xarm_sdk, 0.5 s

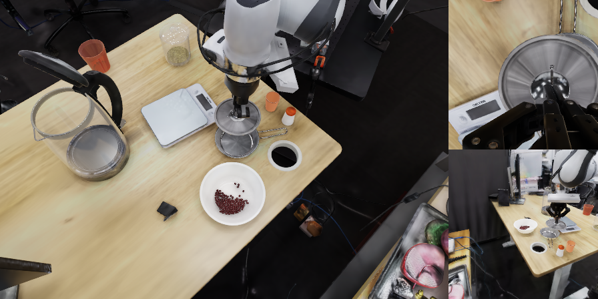R 491 12 110, -2 -5 -100, 81 59 -5, 4. Camera 866 188 715, -39 -22 -89, -50 87 0
arm.set_servo_cartesian([491.2, 11.7, 109.8, -177.3, 1.4, 126.2])
arm.set_gripper_position(34)

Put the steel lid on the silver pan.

arm.set_servo_cartesian([515.5, 24.8, 72.6, -174.3, -0.5, 134.4])
arm.set_gripper_position(0)
